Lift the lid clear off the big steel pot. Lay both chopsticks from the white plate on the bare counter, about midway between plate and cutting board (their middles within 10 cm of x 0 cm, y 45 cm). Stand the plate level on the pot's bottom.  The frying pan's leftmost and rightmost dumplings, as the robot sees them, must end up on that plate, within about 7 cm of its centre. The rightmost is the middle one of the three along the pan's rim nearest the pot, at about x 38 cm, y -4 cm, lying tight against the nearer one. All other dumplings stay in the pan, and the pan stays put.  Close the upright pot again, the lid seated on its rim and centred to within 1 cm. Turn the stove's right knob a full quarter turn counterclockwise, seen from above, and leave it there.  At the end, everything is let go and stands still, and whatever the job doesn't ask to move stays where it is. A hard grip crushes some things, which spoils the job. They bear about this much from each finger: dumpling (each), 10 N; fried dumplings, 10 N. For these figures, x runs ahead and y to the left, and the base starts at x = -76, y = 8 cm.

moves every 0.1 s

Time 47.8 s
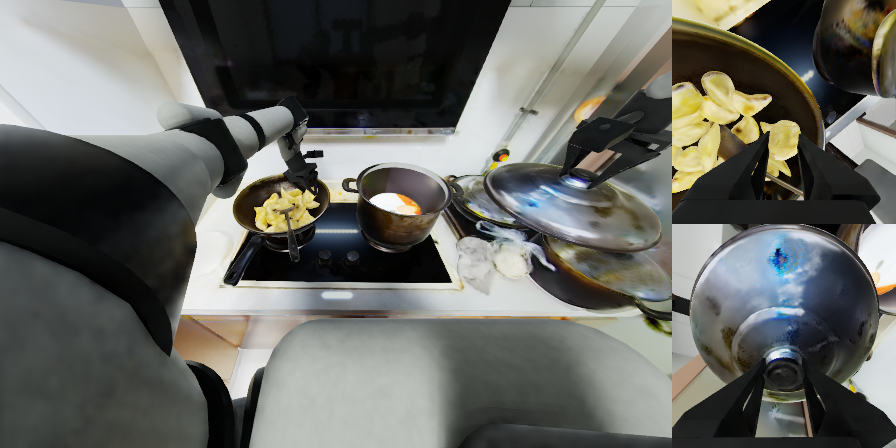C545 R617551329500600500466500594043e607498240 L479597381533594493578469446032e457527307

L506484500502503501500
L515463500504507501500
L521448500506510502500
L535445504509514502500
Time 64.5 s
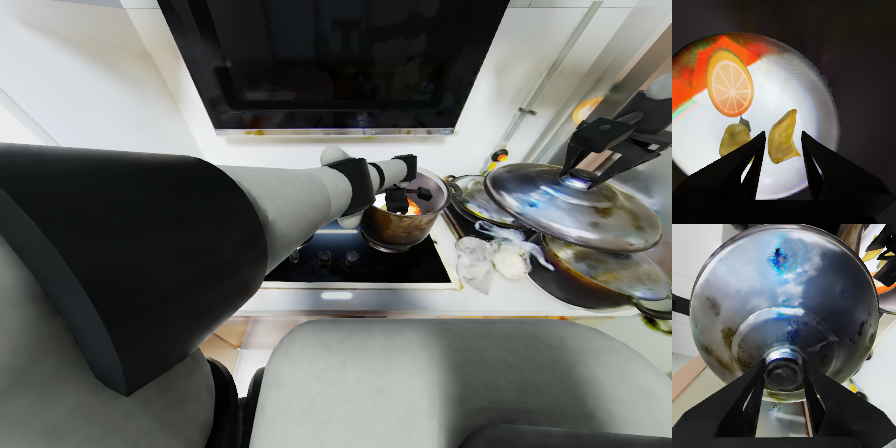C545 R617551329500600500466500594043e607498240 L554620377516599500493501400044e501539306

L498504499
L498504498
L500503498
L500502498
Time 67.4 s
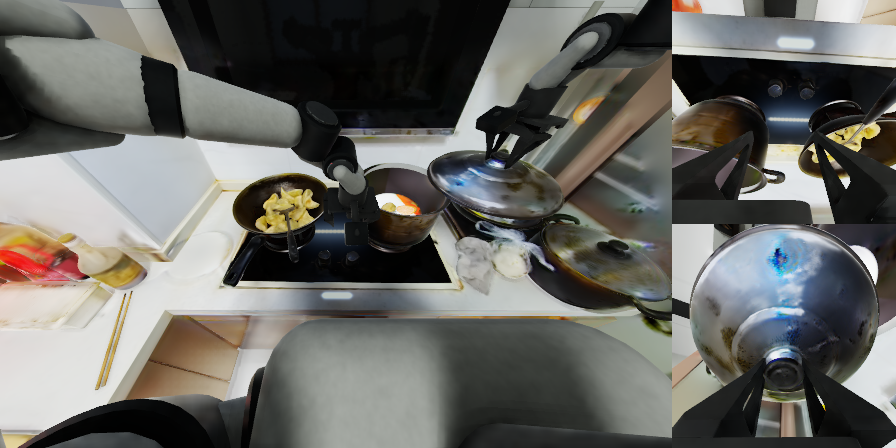C545 R588552351501600499463501593043e599495261 L507588335499598520400499502076e438503283

R445506544 L507567508500532499500e504543533
R445507543501498501490 L513568509499531498500e509549535
R445508543500497500490 L514560507499527497500
R445509543500497499490 L513550506499523498500
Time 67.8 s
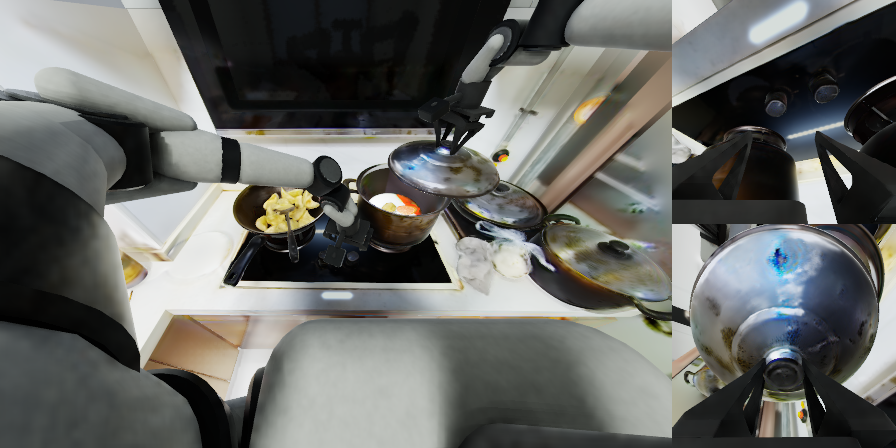C545 R569553367500600501461499592043e591496278 L508611339507598520408498539078e440518294

R452517536 L511534503499516498500
R459525527498498499490e464513533 L509522501499509498500
R477536515e477512521 L506509499499504499500
R490540506 L503503499
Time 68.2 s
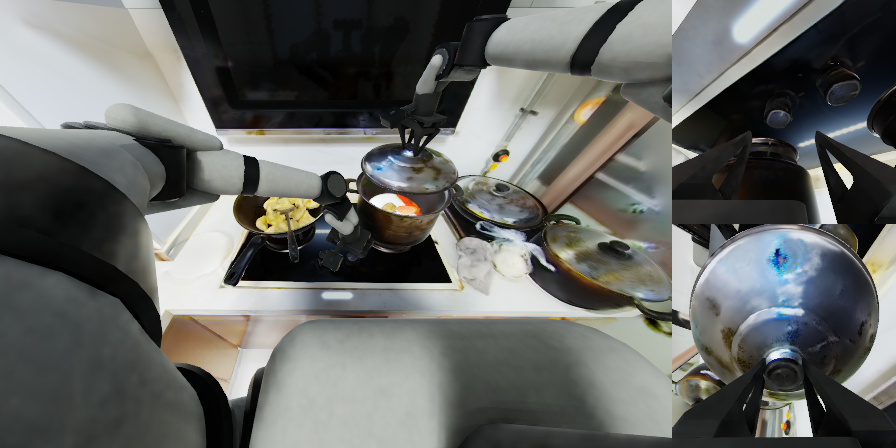C545 R552561379500600500458500591043e579502292 L511621340510598518415499553078e444525298

R499534503 L503500499
R502525502 L502500499
R501512502 L502500499
R500504502 L502500499
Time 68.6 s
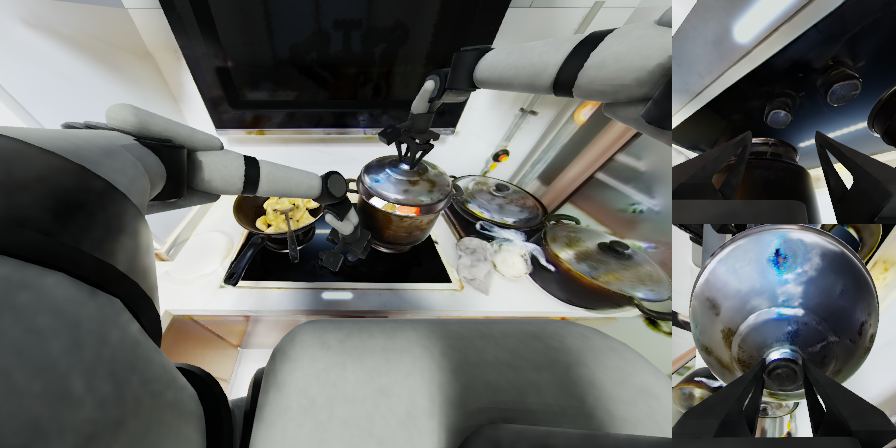C545 R552569379499600499459501591043e579504293 L511621340510598518415499553078e444525298

R501503502 L502501499
R502503502 L502501499
R502503502
R502503502
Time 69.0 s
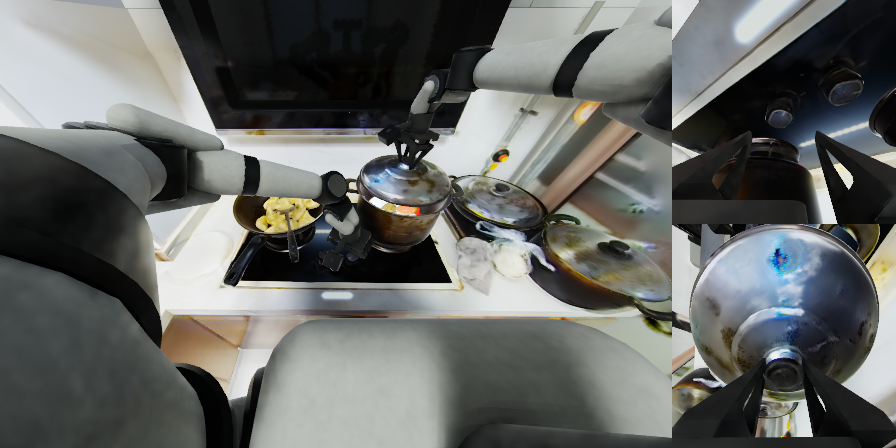C545 R552569379499600499459500591043e579504293 L511621340510598518415499553078e444525298

R501501502
hold
hold
hold
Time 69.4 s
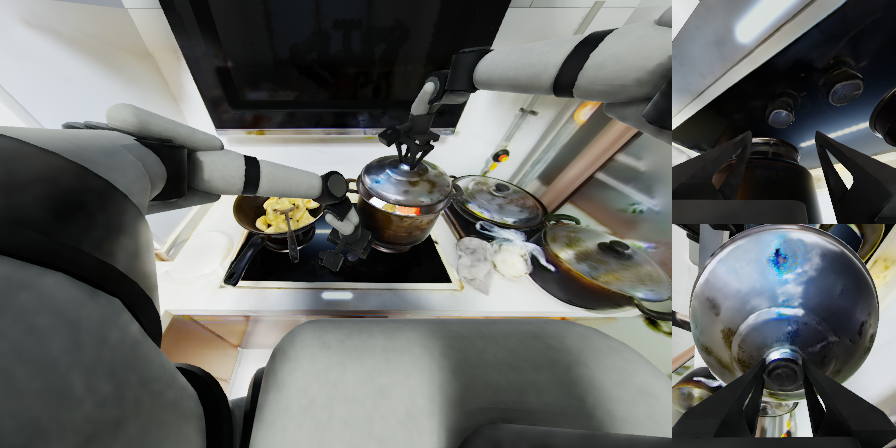C545 R553570379500600500459500591043e579504293 L511621340511598518415499553078e444525299

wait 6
R501503500 L502508500
R501506500 L504515499
R500508499 L504522499
R500510498 L503523500500500499500
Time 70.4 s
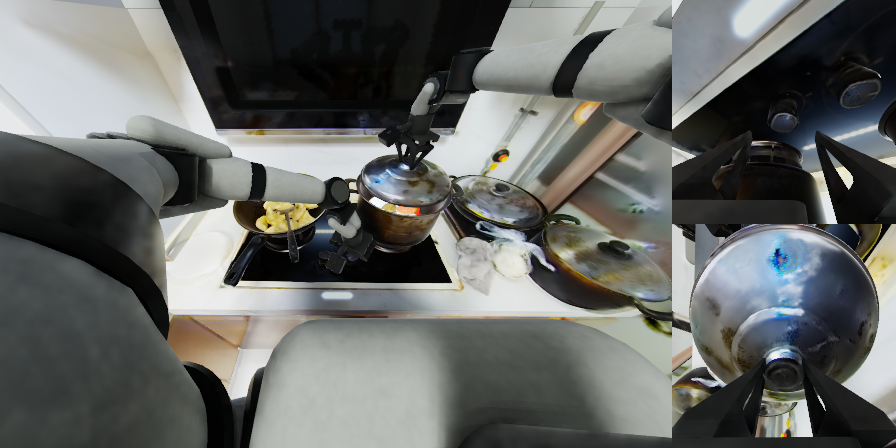C545 R553570380500600501459499591043e579504293 L513626341512598518415500553078e445528300

R500512498 L502523500
R499513498 L501522501
R499512498 L502519502
R499511498 L501517501
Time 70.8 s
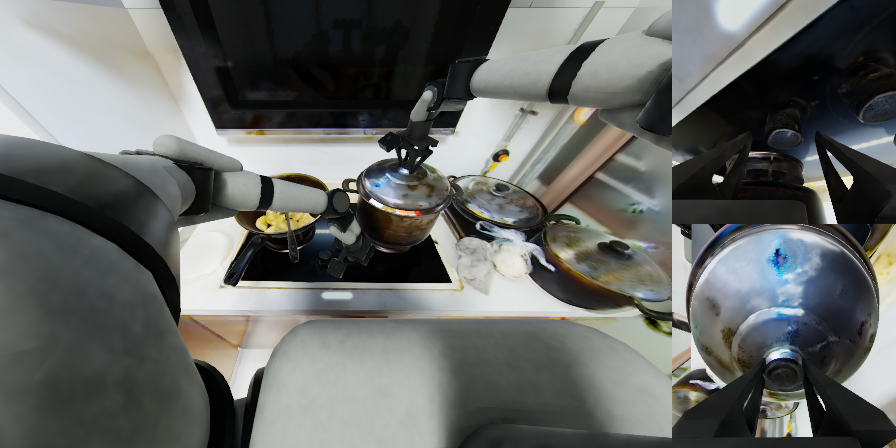C545 R553574380501600501459499591043e579505293 L514633342512598518415500553078e447533301

R499511498 L501511499
R499511498 L500505499
R498508498499499500536 L499502500500500501460
R498505498499499500536 L498502500500500501460
